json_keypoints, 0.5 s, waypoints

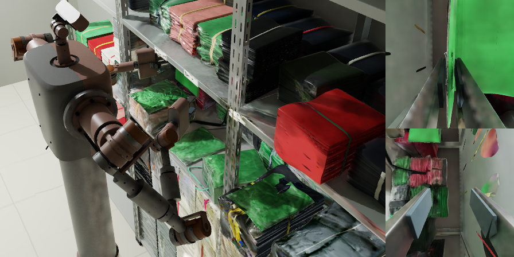R 459 -21 369, 84 55 0, 0 0 100, 46. L 620 427 327, 96 -28 5, 5 0 -100, 9. Camera -386 -1361 1378, 44 69 -58, 84 -54 0
{"right": {"points": [358.6, -86.0, 368.9, 459.3, -20.5, 336.6, 459.1, -20.7, 402.4]}, "left": {"points": [505.4, 460.7, 320.5, 621.1, 426.8, 312.1, 619.5, 426.8, 341.4]}}

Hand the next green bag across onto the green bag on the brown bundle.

{"right": {"points": [358.4, -85.8, 369.0, 459.0, -20.2, 336.7, 459.1, -20.7, 402.0]}, "left": {"points": [505.5, 531.2, 333.6, 621.9, 502.3, 323.1, 622.0, 502.3, 343.1]}}
